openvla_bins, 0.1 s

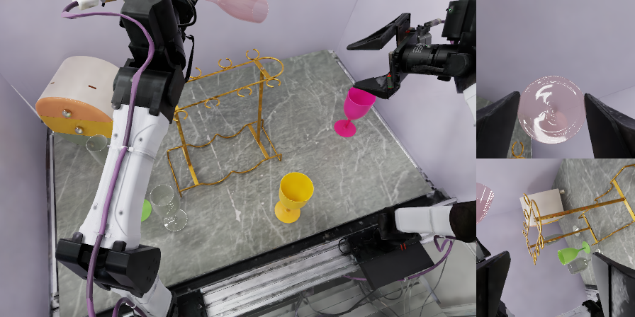R 265 -207 652, -64 -30 71, 38 69 62, 91. L -115 -309 540, -20 -88 42, 54 -46 -70, 69. Camera 833, 0 -51 -86

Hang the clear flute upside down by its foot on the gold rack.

132 129 135 130 136 121 255 125 124 134 125 118 133 78
